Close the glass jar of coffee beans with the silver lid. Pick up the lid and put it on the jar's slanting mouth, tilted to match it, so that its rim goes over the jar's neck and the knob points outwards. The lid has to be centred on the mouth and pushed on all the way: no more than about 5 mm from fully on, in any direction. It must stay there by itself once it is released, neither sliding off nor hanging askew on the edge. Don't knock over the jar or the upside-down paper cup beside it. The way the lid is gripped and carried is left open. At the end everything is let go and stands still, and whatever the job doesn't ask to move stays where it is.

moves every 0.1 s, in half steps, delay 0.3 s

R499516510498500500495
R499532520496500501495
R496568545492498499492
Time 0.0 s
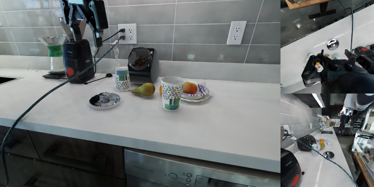C525 R463512353498598518419488557088e404419243

R498600569486496498500
R497630587479496497492
R498646599473496498500
R505642600475498498492
R511632600477498497495
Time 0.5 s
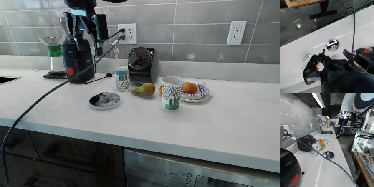C525 R462520357498599515417491556078e407417250

R513612589483498496500
R513596577490500497500
R511570563495500497500
R511550549
R509526535
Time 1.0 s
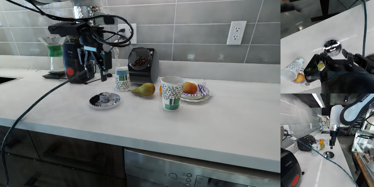C525 R460542369499600502416498554070e419414277

R508510527
R507502521
R507498517
R506500515
R506500515
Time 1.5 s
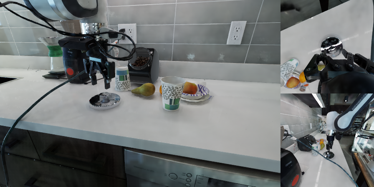C525 R460552376498600500416499554070e424416289

R504502514
R503502510
R503502504
hold
hold
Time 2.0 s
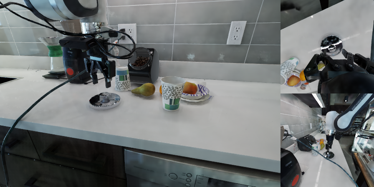C525 R461552377500600500416500554070e424416290

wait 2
R502514500
R504528499
R504544497
R504558497
R503556495
R503552493
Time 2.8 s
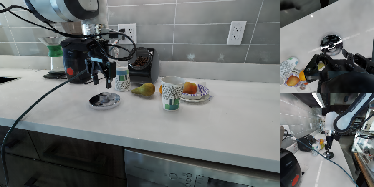C525 R461554378500600501416500554070e425417292

R503540493
R505528493
R505516493
R505506493
R505502493
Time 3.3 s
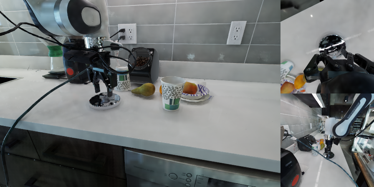C525 R461563379500600500416500554070e428419298

R505500493
R505500493
R505500493
R503500493
R503500493
R501500494
R499500494500500500460
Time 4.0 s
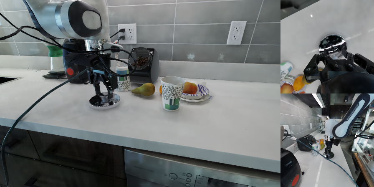C525 R462564379500600500416500554070e428420299

R499500494500500500460
R499498496500500500460
R500498498500500500460
R500496498500500500460
R500496498500500500460
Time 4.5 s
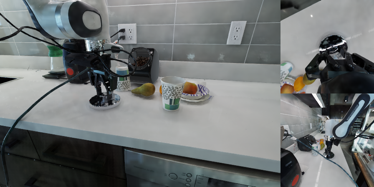C525 R462565378500600500416500554053e428420299

R500496498500500500460
R500496498500500500460
hold
hold
hold
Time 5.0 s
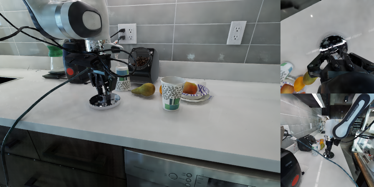C525 R462565378500600500416500554041e428420299

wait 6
R502480500
R508460497
R523416503512500496490
R536380509523500493490
R552356527540498486490
R560348538556498482490
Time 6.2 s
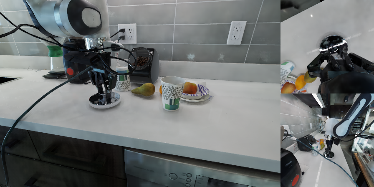C525 R463562378501600501416500555041e427419296

R567356559570498478490
R569370573575498477490
R566392581570498478490
R550430565550498483490
R541450559536498487490
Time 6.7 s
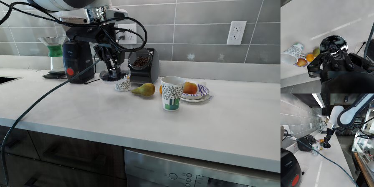C525 R475536387512594532416492554041e422414281

R536466553529498488490
R534474552524500486490
R541472559522500487490
R540472565518500485490
R552462579520500483490
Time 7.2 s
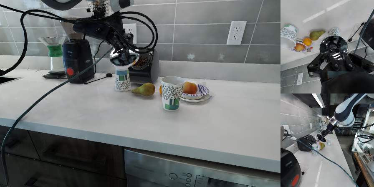C525 R483521396519578560415482550041e422414278

R549464576518500483490
R550462582514500486490
R547460586508498489490
R540468579505498493490
R532476570
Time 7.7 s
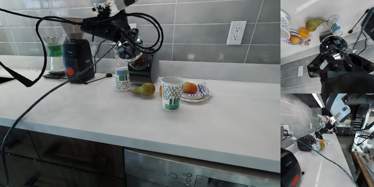C525 R488516403523569569415480548041e424415283

R522490551
R516498538
R510504529
R510504525
R507504523
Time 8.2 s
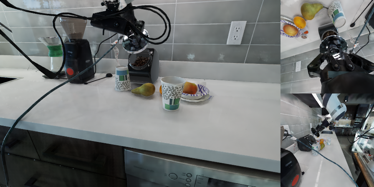C525 R494508412525565572413482546041e423416289

R507504523
R507504519
R504504516
R501502510
R499500504
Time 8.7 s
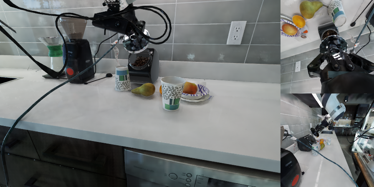C525 R494508414525565572413481546041e423416290

hold
R497498496
R499498496
R499498496
R497498496
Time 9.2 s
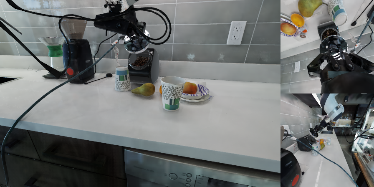C525 R495509416525565572413482547041e423417293

R497498496
R497498496
R497498496
R497498496
R496512499496500501490
R496526499492500503490
R497546505485500506490
R499564508477500509490
R504570514477500507490
R506570515481502507490
R509558519486502504490
R512542525492502501490
R516530528
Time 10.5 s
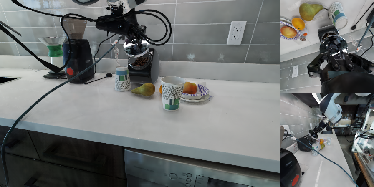C525 R494515417522572566414483547041e423418296

R516524528
R516524526
R516526524
R513528520502502502490
R512530516504500499490
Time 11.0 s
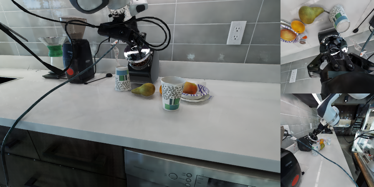C525 R495521420522575563414485548041e422420302

R512530512508500497490
R514528512511498494490
R516524514515500492490
R518520514515500490490
R520518515513500490490
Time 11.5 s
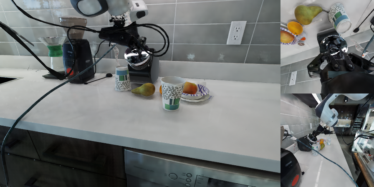C525 R495525421521573565414482548041e423422306

R518518515511500490490
R514516516507500493490
R512512514505498493490
R512510512
R510510511
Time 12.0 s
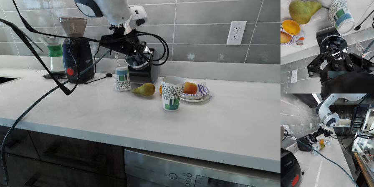C525 R495527422523567571414480547041e424423308

R510510511
R507508509
R505506507
R505504503
hold
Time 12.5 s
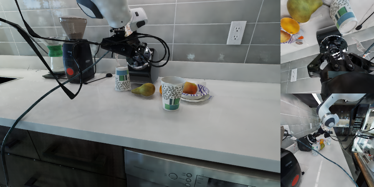C525 R496528423524565572413481546041e424424310

hold
R499498496
R497498496
R497498496
R497498496
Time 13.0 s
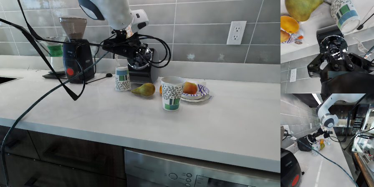C525 R497529424525565572413482546041e424425311

R497498496
R497498496
R497498496
R497498496500502500529
R497498496500502500529
R497496496498500500529
R499498496498500500522
R499500496498500500513
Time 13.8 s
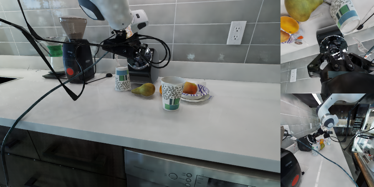C525 R497529424525564572413482546045e424425311

R499502494
R499504496
R499504496
R499504496
R497504496
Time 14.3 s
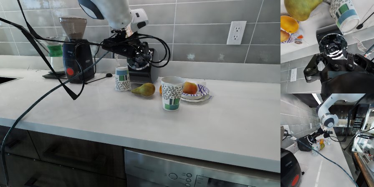C525 R497528424525564573413482546070e424425311

R497504496
hold
hold
R494484485
R490470471
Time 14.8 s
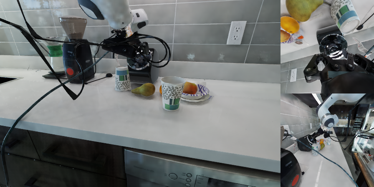C525 R497529424525565572413482546070e424425311

R480440444
R471414423
R466404420
R463402425
R465426440
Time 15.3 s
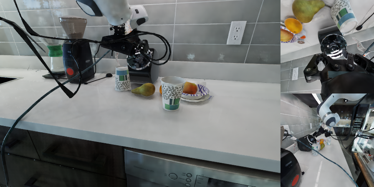C525 R497525420526566571413483547070e424422306

R469448454
R475478469
R483498480
R490508489
R495510495
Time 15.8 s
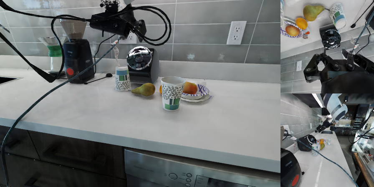C525 R493509409526564572413482546070e423415287

R498510498
R498508500
R498506500
R500504502
R500504502
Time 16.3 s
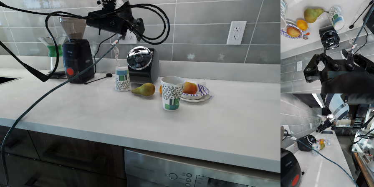C525 R492508407525564572413482546070e423415284

hold
R502502502
R504502501
R504502501
R504502501
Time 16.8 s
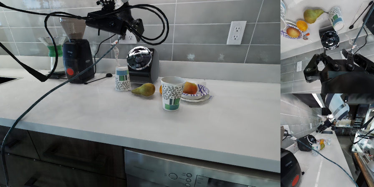C525 R491509407524565572413481546070e423415284

R502502502
hold
hold
hold
hold
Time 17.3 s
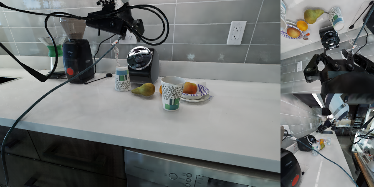C525 R491509407525565572413482546070e423415284

hold
hold
hold
hold
hold
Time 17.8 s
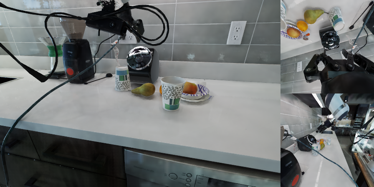C525 R491509407525565572413482546070e423415284

hold
hold
hold
hold
hold
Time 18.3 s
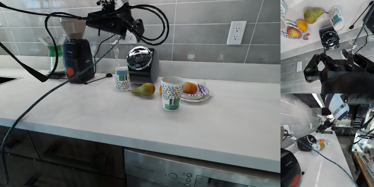C525 R491509407525565572413482546070e423415284

hold
hold
hold
hold
hold
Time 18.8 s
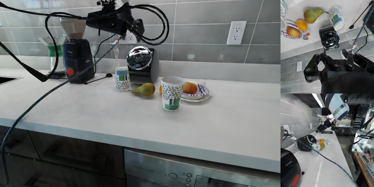C525 R491509407525565572413482546070e423415284

done
